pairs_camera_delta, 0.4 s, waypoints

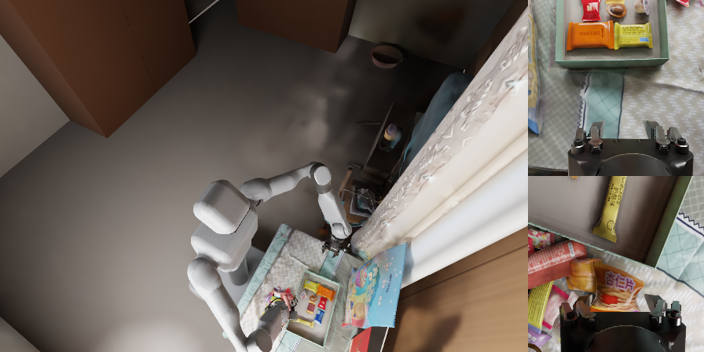R 80 835 1640, 0 57 82, -2 82 -57, 75. L 388 483 1742, -10 67 73, -92 -35 20, 56. Camera 1858, 0 -54 -84

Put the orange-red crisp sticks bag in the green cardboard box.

R: position x=+0 y=+0 z=+0 rotation rx=+0.0 ry=+0.1 rz=+0.1 grip=-9 | L: position x=+0 y=+0 z=+0 rotation rx=+0.0 ry=+0.0 rz=+0.0 grip=+1
